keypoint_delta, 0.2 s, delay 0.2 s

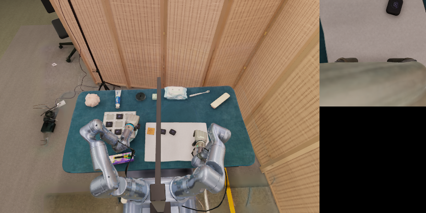R 227 1204 474, -46 88 10, 22 0 98, 55, tips -21 88 126, -35 132 145, -32 80 87, -47 77 77, -62 78 66. L -177 1150 562, 17 98 0, 18 -3 98, 40, tips 0 89 122, 17 126 143, 24 77 98, 36 78 78, 52 78 69. Camera 1287, -1 85 53, 100 1 0

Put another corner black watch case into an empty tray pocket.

R500500500498500495501500505t500500500i500500500 L439496514493502484504500518t500500500
